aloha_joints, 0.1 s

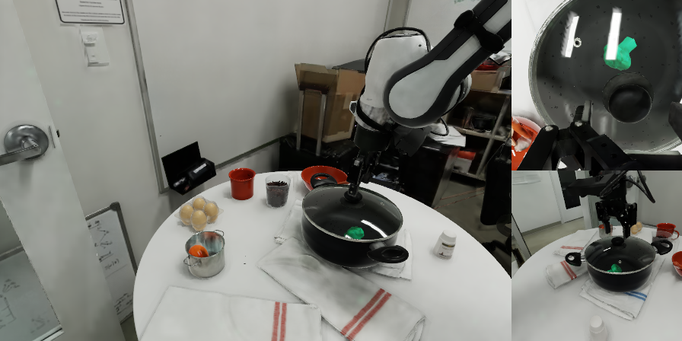R joints -15 36 2 -111 -5 151 -7, 622 -142 175, 6 -2 -100, 6 100 -2, 70. Camera 459 503 542, 52 -72 -46, -81 -59 0
[-0.265, 0.630, 0.037, -1.937, -0.082, 2.639, -0.121, 0.84]

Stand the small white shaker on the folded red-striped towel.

[-0.312, 0.472, 0.013, -2.143, -0.038, 2.674, -0.052, 0.74]
